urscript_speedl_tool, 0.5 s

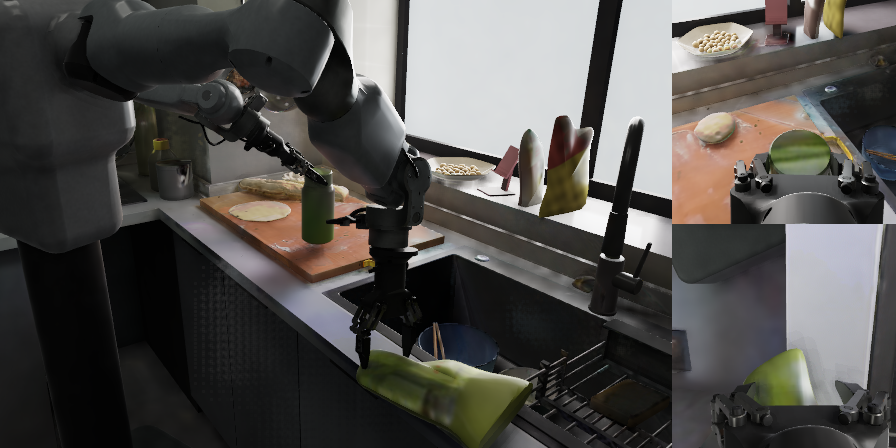R 79 526 759, -4 97 -25, 80 18 58, 89. L -35 361 1252, 77 62 17, 21 0 -98, 65. Camera 553, 0 35 94, 100 0 0

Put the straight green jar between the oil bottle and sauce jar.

speedl(in_tool([-0.002, -0.025, -0.009, 0.23, 0.01, -0.05]), a=5) # right
rq_move(0) # right
speedl(in_tool([-0.056, -0.187, -0.168, 0.39, 0.00, -0.29]), a=5) # left
rq_move(188) # left
